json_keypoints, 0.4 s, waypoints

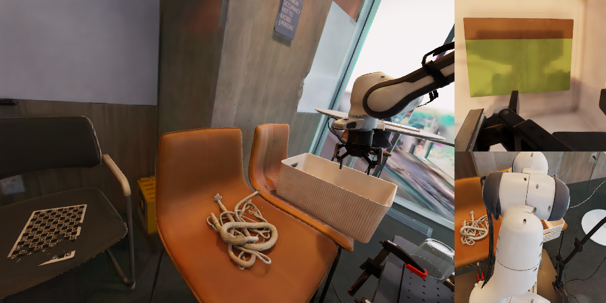R 538 -256 153, -21 -12 -97, -97 -11 23, 84. Camera 387 553 410, 68 -62 -38, -61 -77 17
{"arm": {"points": [563.4, -241.5, 269.6, 588.2, -250.2, 141.4, 487.1, -261.3, 165.1]}}

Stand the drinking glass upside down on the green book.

{"arm": {"points": [376.3, -190.4, 295.0, 423.1, -183.7, 172.9, 320.4, -202.0, 177.2]}}
